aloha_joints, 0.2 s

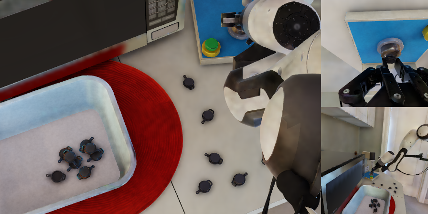R joints -31 68 5 -83 -36 192 21, 756 -292 73, 63 -15 -77, 25 97 1, 22. Camera 162 90 954, 45 -14 -88, -31 -95 0
[-0.537, 1.184, 0.080, -1.441, -0.635, 3.351, 0.364, 0.25]

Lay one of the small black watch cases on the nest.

[-0.544, 1.221, 0.102, -1.386, -0.652, 3.323, 0.337, 0.13]
